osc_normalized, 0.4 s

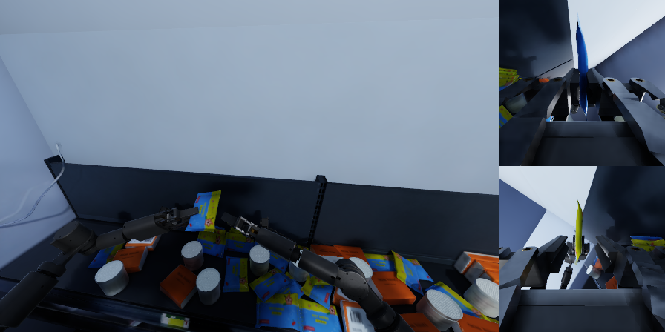R 500 56 274, 50 86 7, 49 -22 -84, 42. L 532 169 274, 16 -95 25, -45 15 88, 8. Base. Camera 107 -1 653, 90 -1 -44, 0 -100 1

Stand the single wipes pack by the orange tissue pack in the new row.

[-0.041, 0.099, -0.020, 0.142, 0.082, -0.035, -0.12, 0.000, 0.000, 0.000, 0.000, 0.000, 0.000, 0.94, 0.000, 0.000, 0.000]
